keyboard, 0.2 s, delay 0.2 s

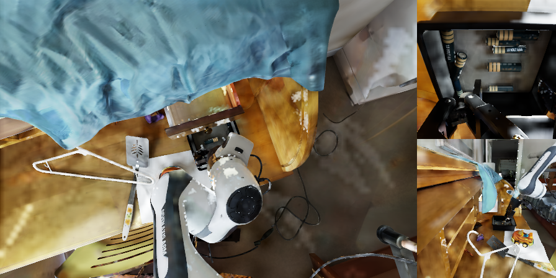R 18 703 57, -14 91 39, -95 0 -33, 63. Camera 773, 0 99 10, 100 0 0

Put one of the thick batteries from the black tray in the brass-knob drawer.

> a1 f14 w4 x1
